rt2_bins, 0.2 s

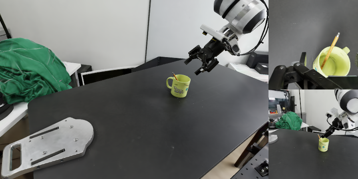R 540 -205 164, 28 61 -74, 95 -27 13, 88. Camera 130 381 474, 69 -46 -55, -53 -84 3

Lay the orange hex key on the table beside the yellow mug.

0 130 128 124 136 133 112 0
